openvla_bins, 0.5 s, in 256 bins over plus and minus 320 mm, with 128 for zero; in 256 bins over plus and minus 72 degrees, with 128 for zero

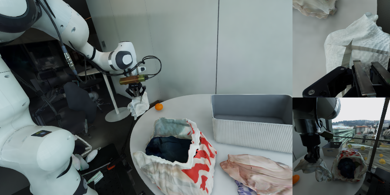R -51 13 779, 19 89 42, -98 15 14, 13. Camera 557, -20 -90 -40

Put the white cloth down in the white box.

128 128 128 128 128 128 0
